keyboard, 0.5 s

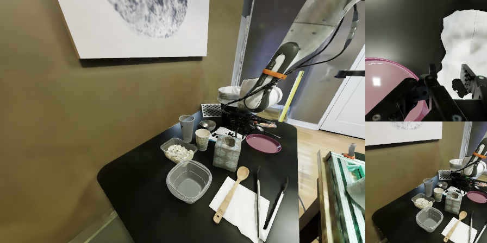R 342 435 611, 1 100 -1, -71 1 70, 35. Camera 499, -2 46 89, 100 3 0

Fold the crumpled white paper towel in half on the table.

> a1 f3
